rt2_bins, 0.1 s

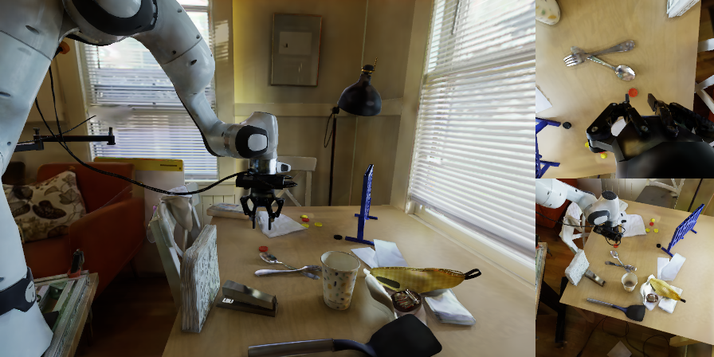R 566 212 97, 0 -1 -100, -85 53 0, 46. Camera 271 -513 428, 39 90 -22, 92 -39 2

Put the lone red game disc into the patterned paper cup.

0 129 130 127 128 128 129 119
